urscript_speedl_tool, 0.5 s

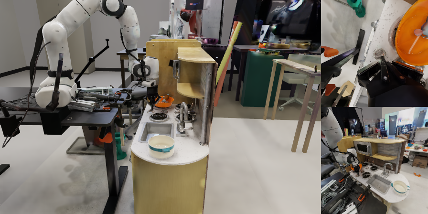R -55 532 1392, -1 100 0, 95 1 31, 0. Camera 564, 0 35 94, 100 0 0

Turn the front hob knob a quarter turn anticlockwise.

speedl(in_tool([0.014, -0.026, -0.003, 0.00, -0.01, 0.68]), a=5)
rq_move(255)
